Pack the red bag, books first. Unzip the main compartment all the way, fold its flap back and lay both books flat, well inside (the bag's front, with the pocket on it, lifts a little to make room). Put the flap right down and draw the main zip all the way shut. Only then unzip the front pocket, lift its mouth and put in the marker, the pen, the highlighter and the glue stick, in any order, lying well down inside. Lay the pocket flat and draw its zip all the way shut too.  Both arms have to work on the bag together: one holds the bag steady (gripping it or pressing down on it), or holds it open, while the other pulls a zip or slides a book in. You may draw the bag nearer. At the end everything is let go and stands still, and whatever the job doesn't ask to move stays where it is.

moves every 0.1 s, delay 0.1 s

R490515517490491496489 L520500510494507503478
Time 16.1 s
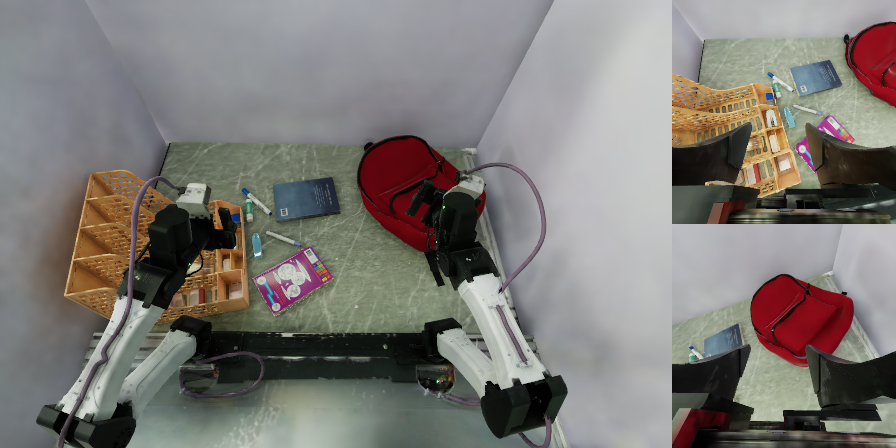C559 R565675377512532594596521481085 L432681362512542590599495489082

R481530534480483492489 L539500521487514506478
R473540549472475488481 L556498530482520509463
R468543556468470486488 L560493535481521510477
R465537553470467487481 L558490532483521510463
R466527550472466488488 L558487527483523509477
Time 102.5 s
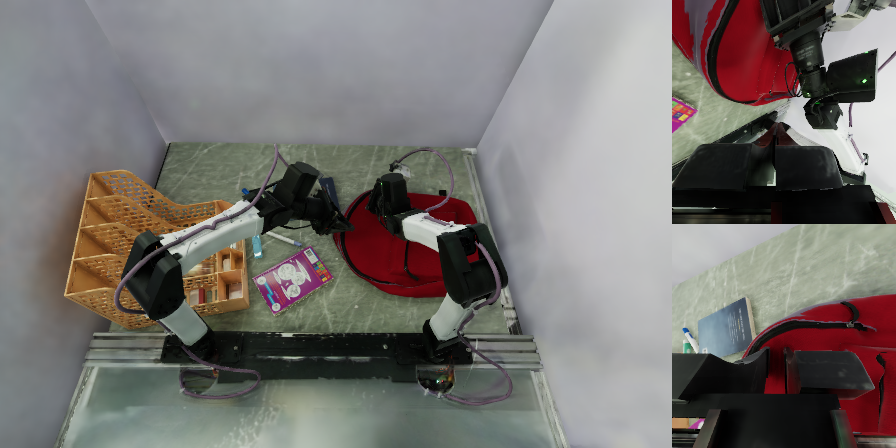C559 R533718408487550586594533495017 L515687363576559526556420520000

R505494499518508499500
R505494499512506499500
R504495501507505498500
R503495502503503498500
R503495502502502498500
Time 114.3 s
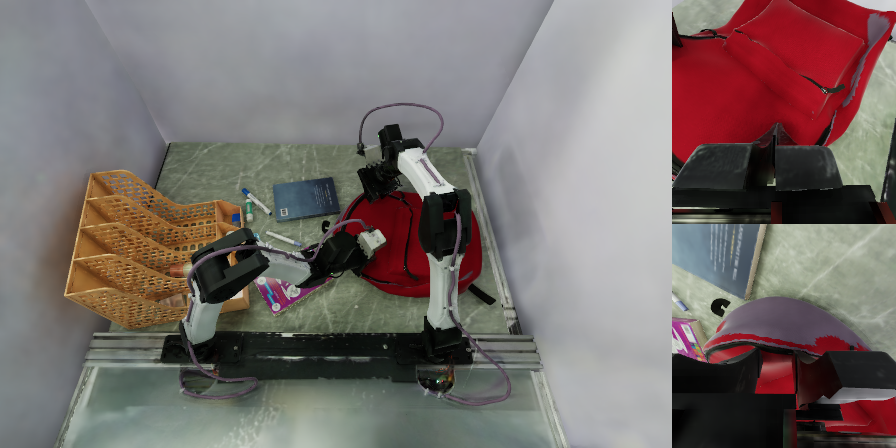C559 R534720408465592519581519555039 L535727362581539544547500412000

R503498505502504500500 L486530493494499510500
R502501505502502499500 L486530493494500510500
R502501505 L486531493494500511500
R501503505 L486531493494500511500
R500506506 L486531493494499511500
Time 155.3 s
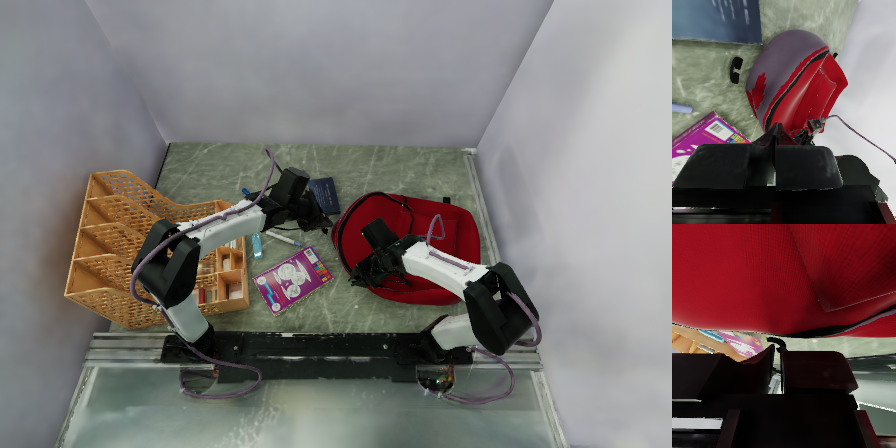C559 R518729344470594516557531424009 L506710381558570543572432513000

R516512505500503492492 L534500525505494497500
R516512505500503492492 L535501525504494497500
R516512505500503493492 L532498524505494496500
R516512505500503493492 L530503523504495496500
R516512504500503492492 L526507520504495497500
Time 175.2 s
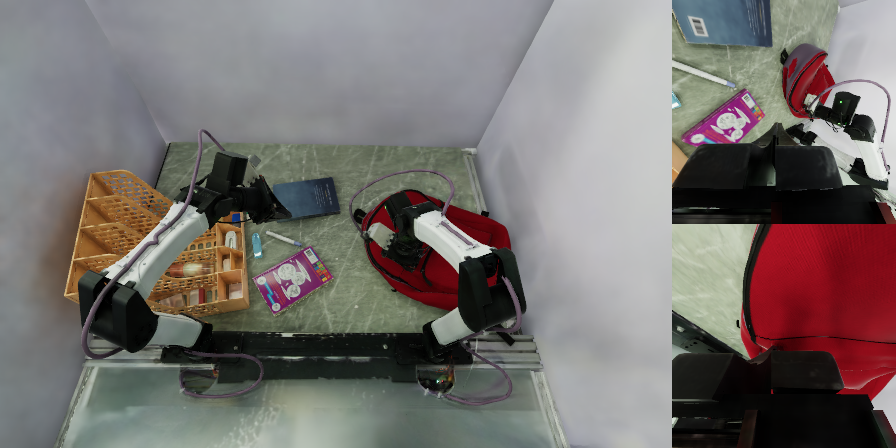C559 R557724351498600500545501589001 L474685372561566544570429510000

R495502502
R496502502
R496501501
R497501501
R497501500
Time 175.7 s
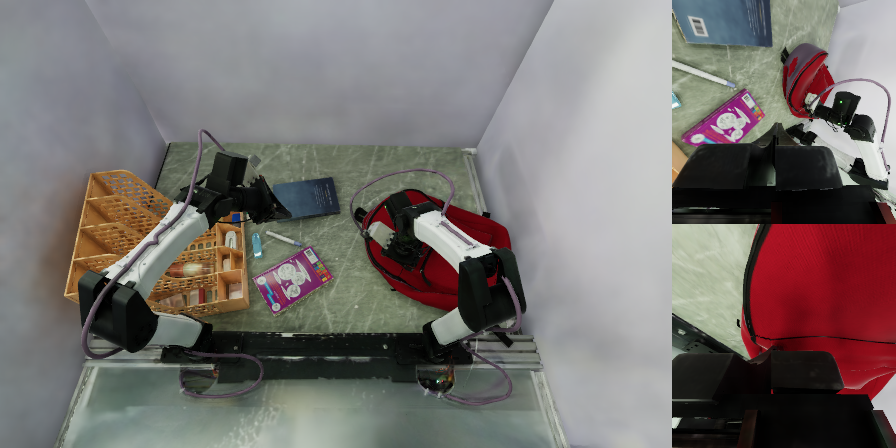C559 R557725351497600501545501589001 L474685372561566544570429510000

R497501499
R498501499
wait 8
R498494498501495504500
R496488496503491508500
R496481495505490512500
R496474495507489516500
R499472494507492518500
R501472493507493518500
R500473493506494519500
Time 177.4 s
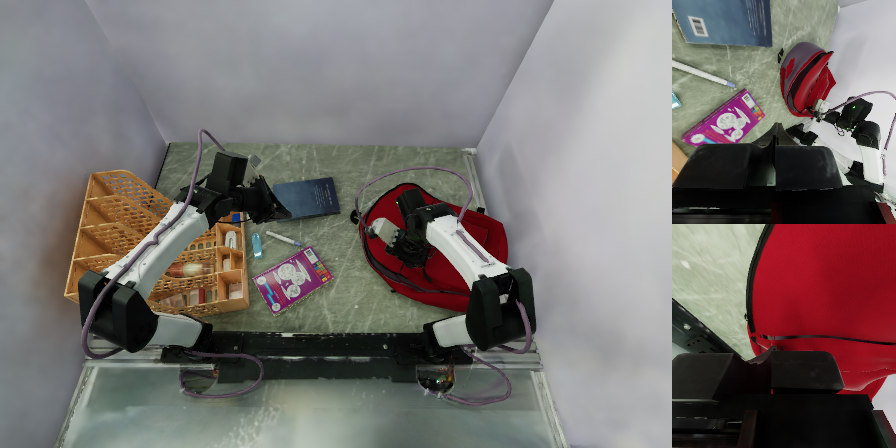C559 R557717351482598508540499592001 L474685372561566544570429510000

R499472493506495520500
R499470494507496520500
R498469494507496521500
R496476495505496516500
R494484495503496511500
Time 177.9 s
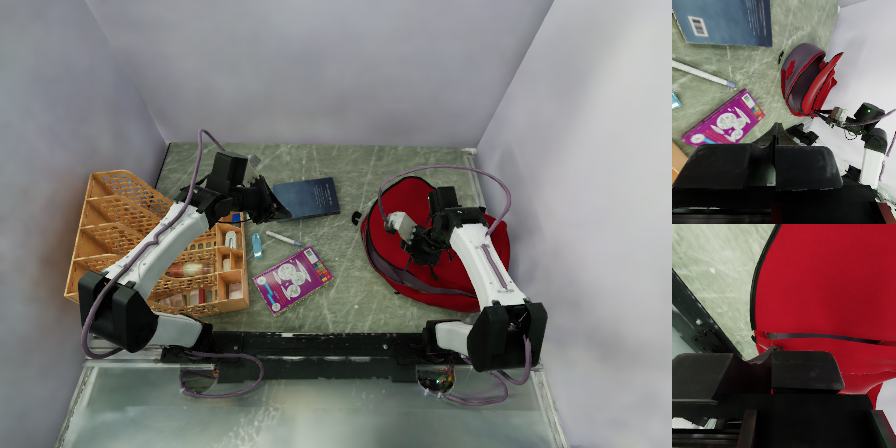C559 R560707350463591517539499592001 L474685372561566544570429510000

R492491496501497507500
R492494496501497506500
R492494497501498506500
R493494498501498505500
R493494498501498505500
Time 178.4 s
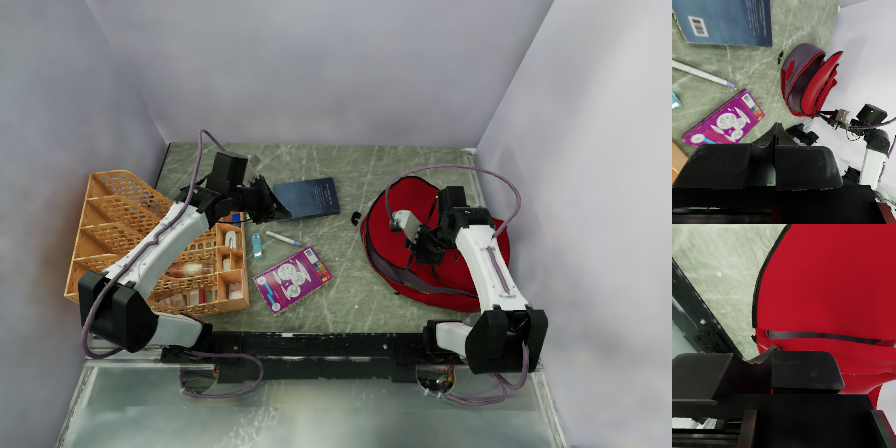C559 R559707349461590516537500593001 L474685372561566544570429510000

R494495499502499504500
R496496500501499503500
R498498500
hold
R501500502
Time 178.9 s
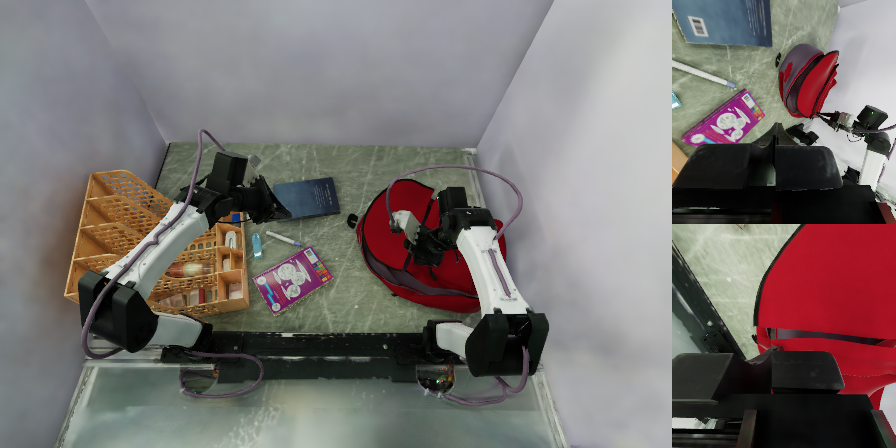C559 R557705348456589516536501593001 L474685372561566544570429510000

R501500502
R501500502
R502500502
R502500502
R501501502
R501501502
R501501501
R501501501
R501501501
R501501501
R502501501
R502501502
R502501501
R501501501
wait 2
R502501501 L508505489502499499500
R502501500501500499500 L516510477504498497500
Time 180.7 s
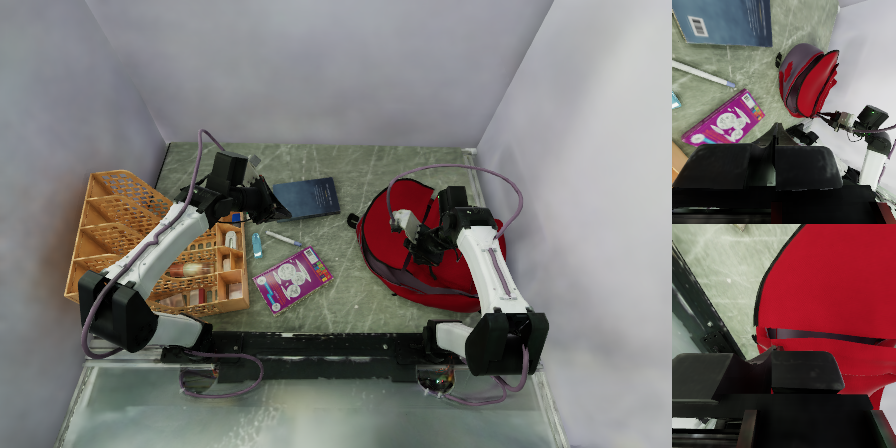C559 R557705349456588516536501593001 L474685372561566545570429510000

R501501500501499499500 L523515468505497495500
L518511477504496495500
L517509485505493493500
R502501500500498499500 L518510488505491493500
L522516479505490492500
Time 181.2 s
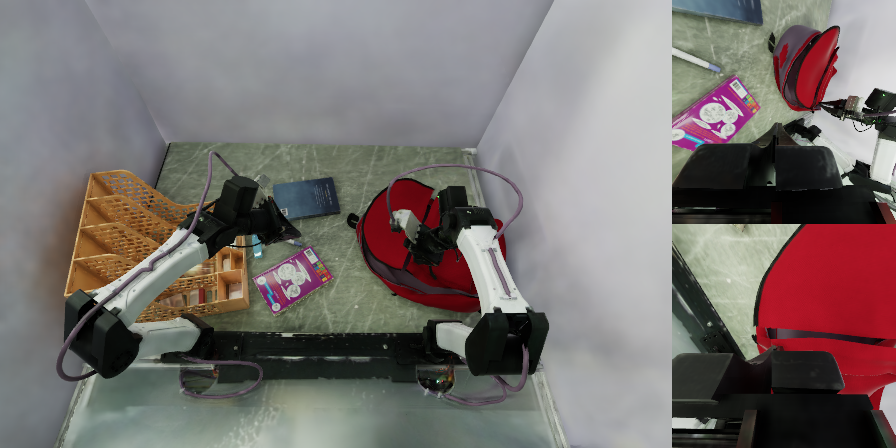C559 R557705349456588516536501593001 L482690358564561547567426505000

L518510485504492493500
R500501499500497499500 L518507488505490492500
L518507490506489492500
L522514481506489492500
R501501499499498500500 L517510486505491493500
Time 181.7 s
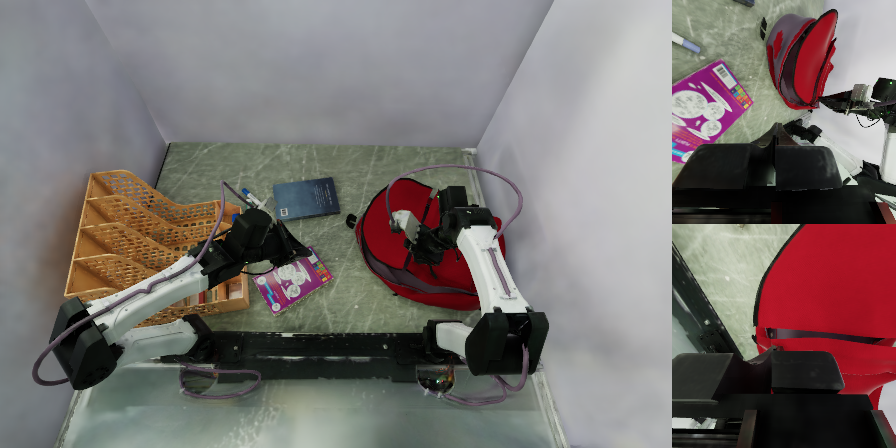C559 R558706349457589516533499594001 L491697343567555550562422501000

L516508490505489492500
L516506491506487491500
R499499498499498501500 L521511482507488491500
R499499498 L516508487505490492500
R499498498 L516508493505487491500
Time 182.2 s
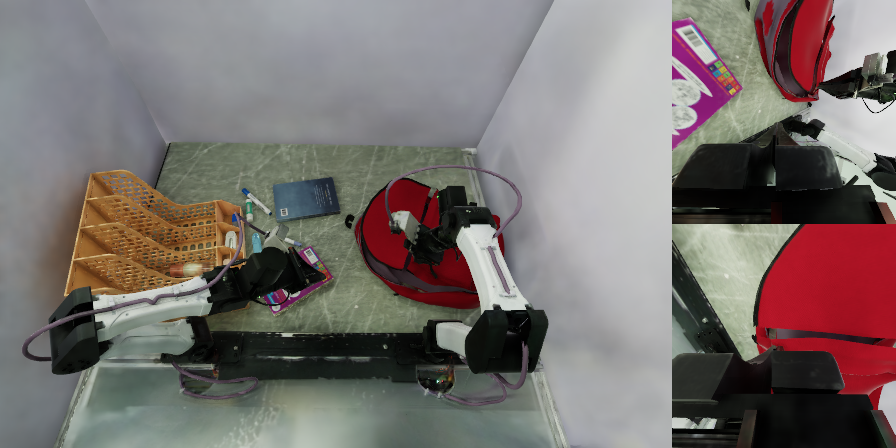C559 R558706349457589515531499595001 L499701332569548554558419497000

R499498498 L518511495505486490500
R498498498 L520517489505487491500
R498499498 L525524496504489493500
R498499499 L527522512504488492500
R498499499 L523516521503488492500
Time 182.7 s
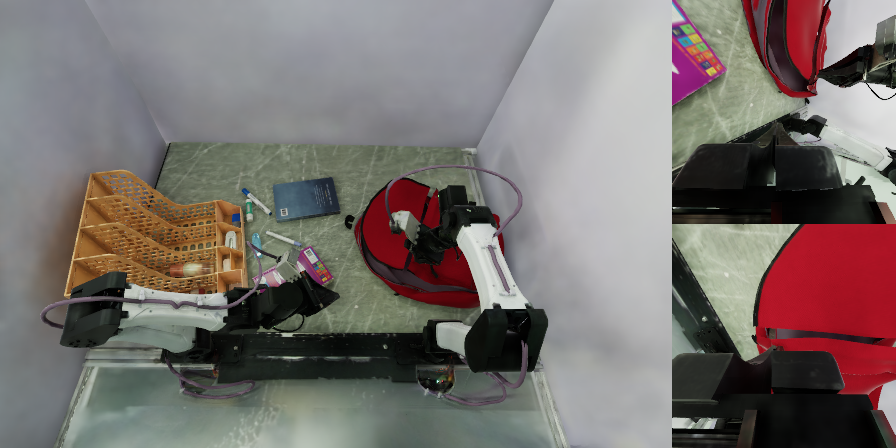C559 R558706349457589514530499595001 L507708327568542561554416497000

R498499499 L523515525502492493500
R498499499 L524510529502494492500
R498500499 L528513535502495493500
R498500499 L523507528502497494500
L526504526502499494500
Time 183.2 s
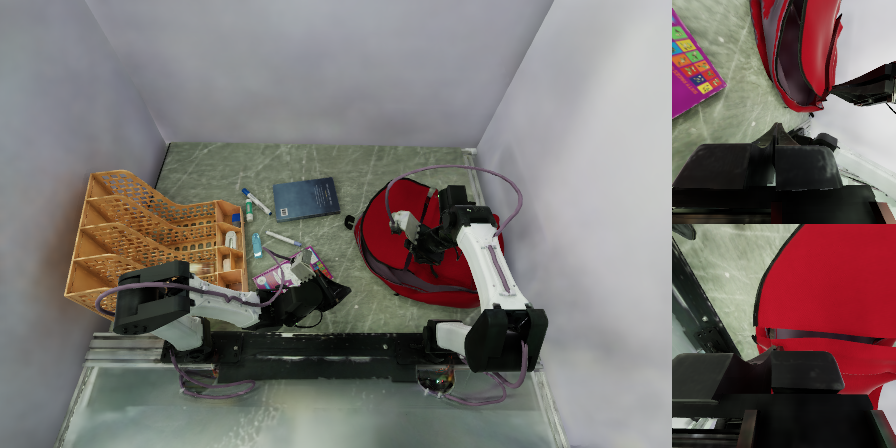C559 R558706349457589514530500595001 L516719336564541566554416500000

L528503527502500493500
L529507529501499495500
L526511530501500497500
L523508527501500497500
L523504528501500496500
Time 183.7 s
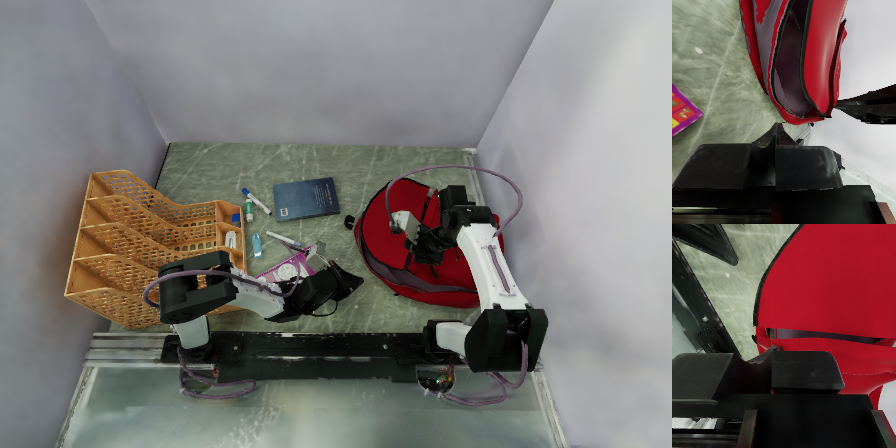C559 R558706349456589514530500595001 L525722344564539566551414500000

L522505530501500497500
L519505529
L516503527
L513502523
L508503515
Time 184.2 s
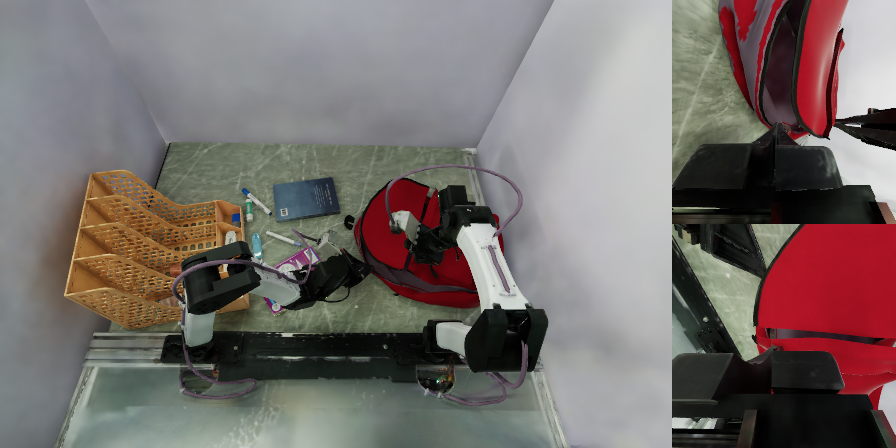C559 R558706349456589514530500595001 L533722354565536567548413499000

L506506513
L504509512
L504509514
L503509514
L503510513
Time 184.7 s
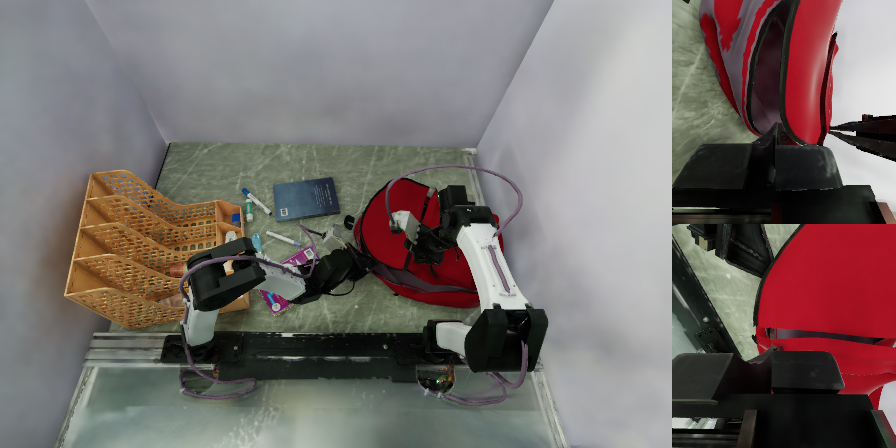C559 R558706349456589514530500595001 L535721357566534567547412498000

L503511513
L502512512
L500512510
L498512507
L498511506
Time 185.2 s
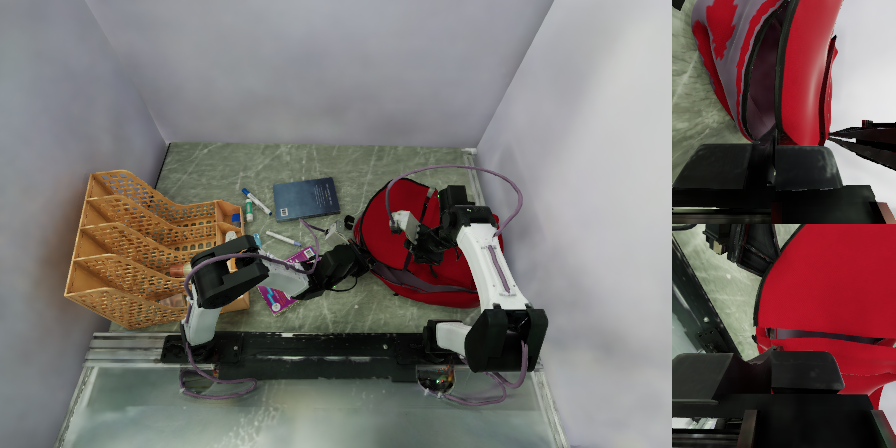C559 R558706349456589514530500595001 L536721359566535566548412498000

L498511506
L498511506
L498509505
L499505503
hold
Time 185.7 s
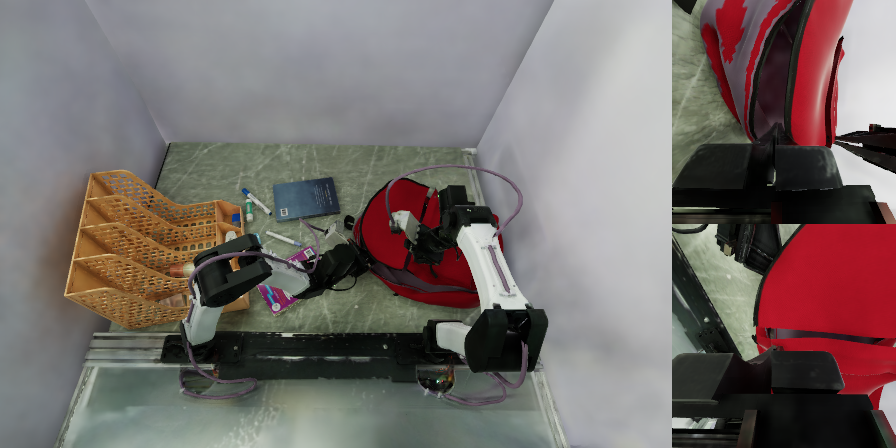C559 R557705349456588514530500595001 L536724360565537566549413500000

hold
hold
hold
hold
R501501500503500500524
R501501500506500501524
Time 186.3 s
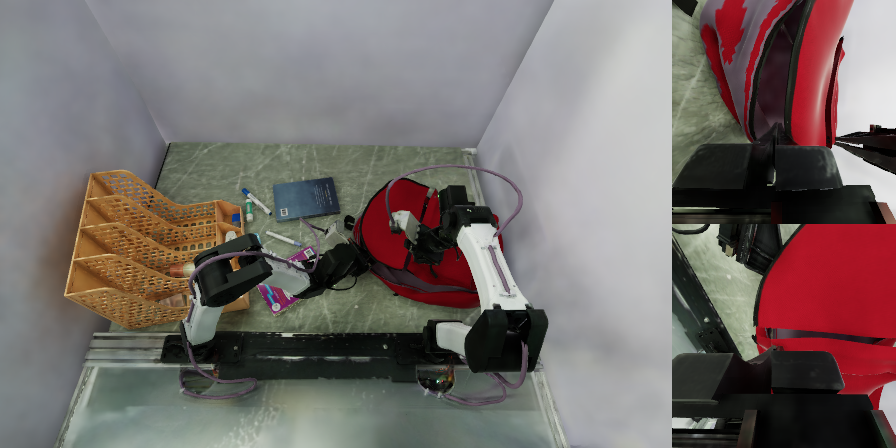C559 R557705349455588514530500595014 L536724361565536566549413500000

R508487498508500501522
R516474499509500500500
R519471501508500499500
R522463498509503497500 L495483504
R523458494509506496500 L490466509500501500500
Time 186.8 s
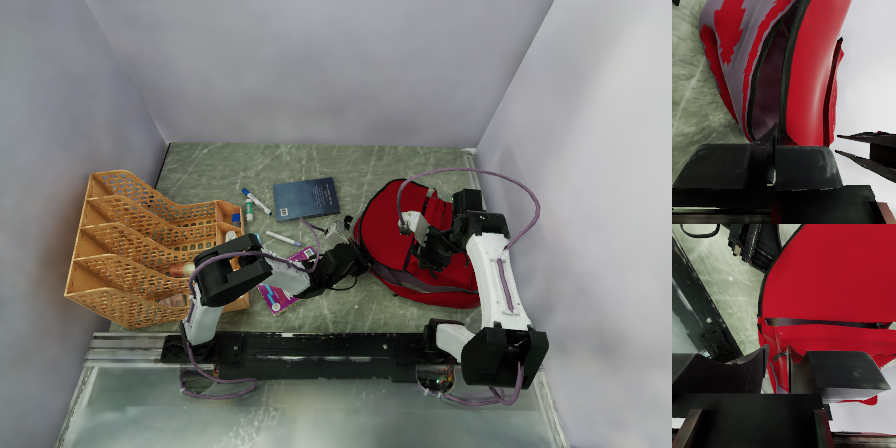C559 R561699347453585523534494594026 L536724361565537566550413500000

R528455488509512495500 L487448510
R529454485508516494500 L488429509501501497500
R530458482506519494500 L502422500502501496500
R530460481505520494500 L513429492501502498500
R532461481504523493500 L526442485
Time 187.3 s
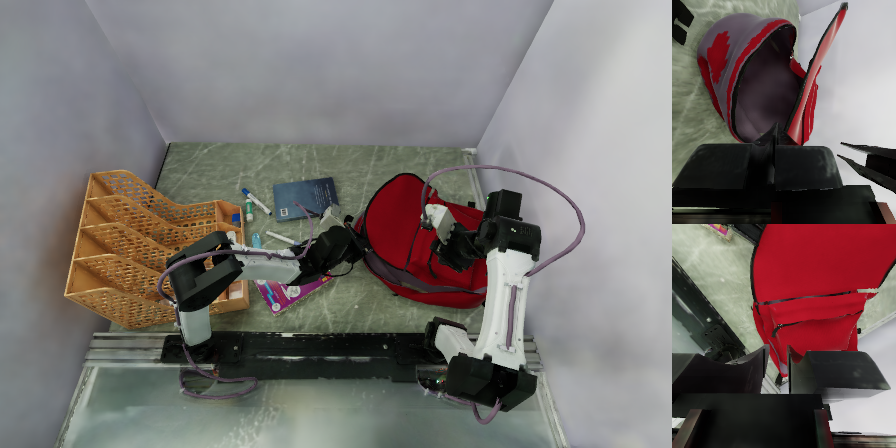C559 R570682342463582543553481583026 L534704365565536567548412499000

R533461481504524492500 L532454480
R524474486501517493500 L536467474
R517486491499510494500 L533480476
R511497496497504495500 L528497482498497503500
R510499499497503495500 L516510489497496504500
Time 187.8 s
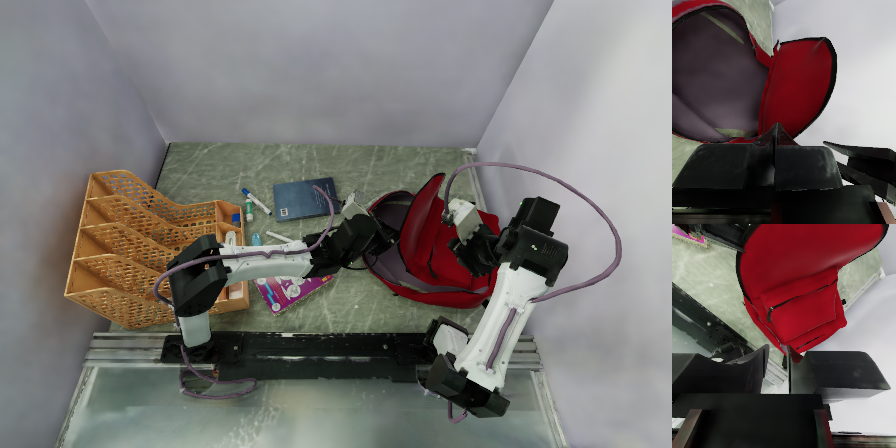C559 R575672336474581553567476570026 L549687358569533564547412496000

R512498501498503494500 L513512492498496503500
R512498502499503494500 L512507493498496502500
R511497502499502495500 L515502492499497500500
R508497502500501496500 L514501493
R505498503 L511501491
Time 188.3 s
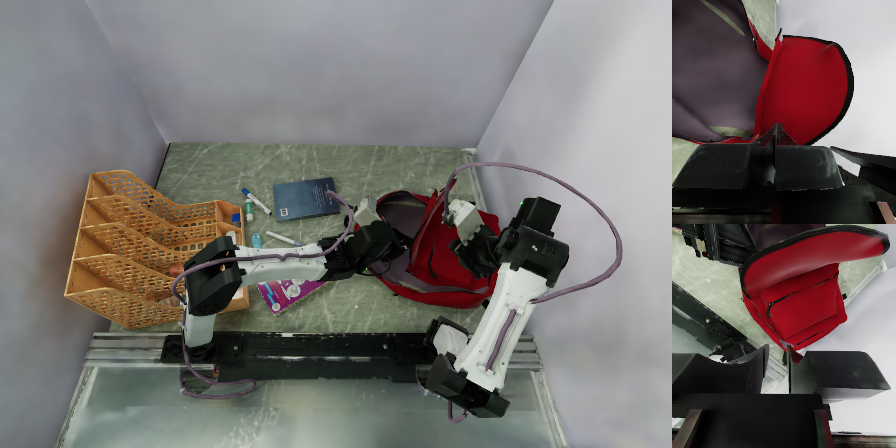C559 R577672336478582553568474569026 L554690356567536565550413497000

R502500502 L510502492
L509501493
L509501493
L509501493
L507501494
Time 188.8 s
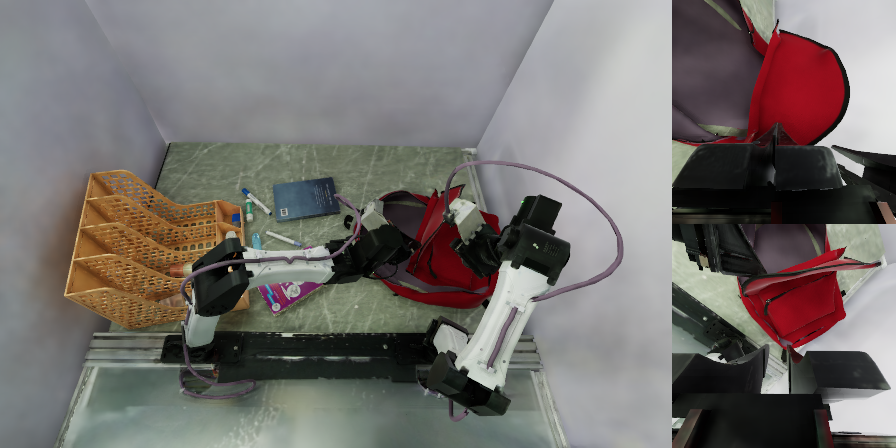C559 R578672336480583552568474569026 L558691354567536565550413498000

L504501495
L502501496
L501500497
L501500497
L501500497
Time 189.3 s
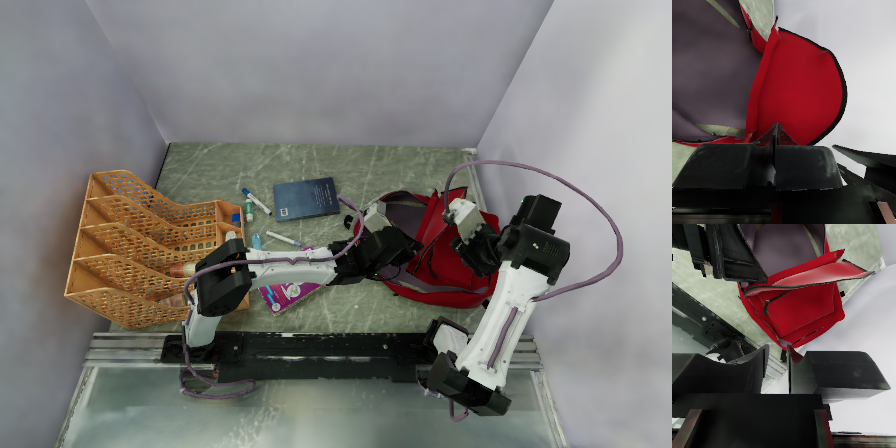C559 R578672336480583552568473569026 L559691354567537565550413498000

L501500497
L500500498
hold
hold
hold
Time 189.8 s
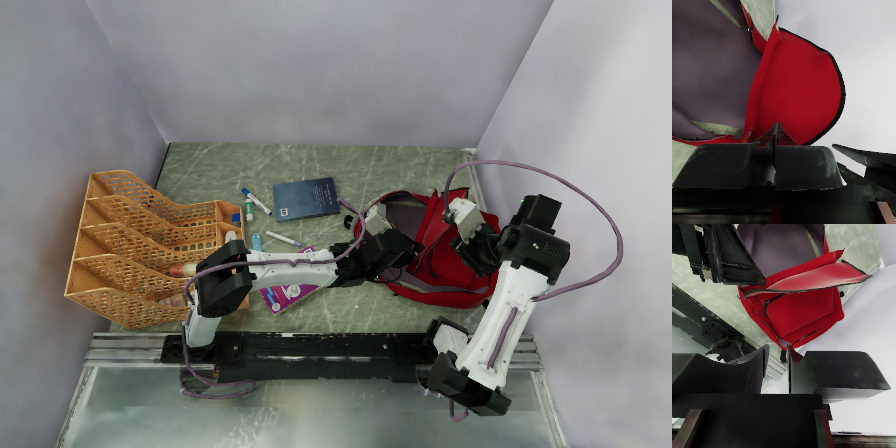C559 R578672336480583552568473569026 L559691353566537566549413499000

hold
R485496498495508506500 L473500501
R471492497490516512500 L447501501
R460489496487523519500 L423498503492508509500
R461489495485530524500 L414478510484515513500
R460496498478530524500 L416461516478522517500
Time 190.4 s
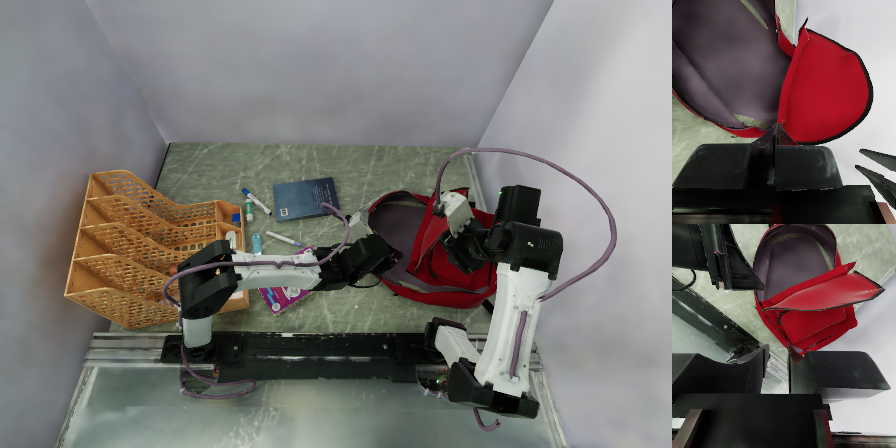C559 R564669335469583546578494563026 L538693357563549561558419505000

R455500502473525523500 L413472508473527523500
R444512514473512514494 L414493490469532529500
R437523522475503505494 L412512473464535533500
R432530529480495498490 L410528456465527535500
R433534536485493494494 L411538448467519536500
